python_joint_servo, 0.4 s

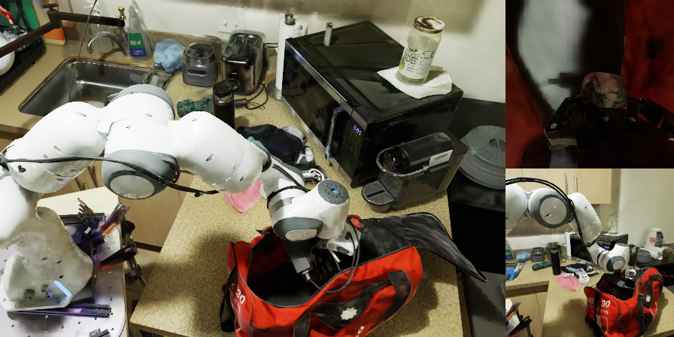R joints -20 48 8 -98 -7 146 -11, 649 -132 29, 0 3 -100, -6 100 3, 72. Camera 319 -641 1059, 19 65 -73, 96 -28 0
arm.servo_j([-0.341, 0.845, 0.141, -1.703, -0.121, 2.546, -0.194])
arm.gripper.move(0.072)

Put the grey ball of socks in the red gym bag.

arm.servo_j([-0.322, 0.836, 0.118, -1.701, -0.138, 2.549, -0.194])
arm.gripper.move(0.032)
